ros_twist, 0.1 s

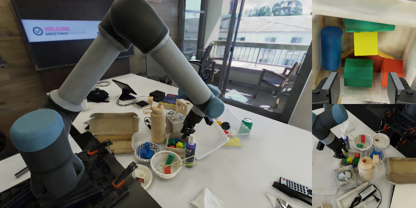R 577 -91 119, -25 33 -91, -73 -68 -5, 42. Camera -10 -479 645, 62 64 -44, 71 -70 -2

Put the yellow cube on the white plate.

twist: {linear: {x: -0.008, y: 0.006, z: -0.050}, angular: {x: 0.00, y: 0.00, z: 0.00}}
gripper: {position: 0.042}
